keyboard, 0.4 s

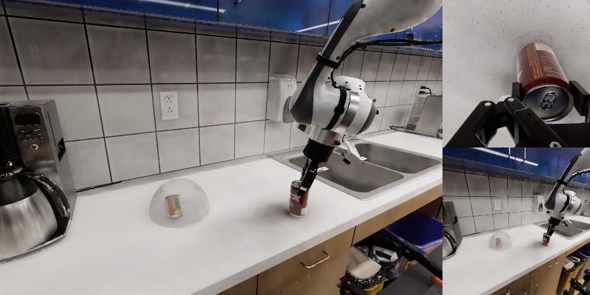R 254 333 617, -22 97 10, -38 0 -93, 58. Camera 423, 0 30 95, 100 0 0

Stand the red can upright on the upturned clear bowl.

> a6 r14 x41
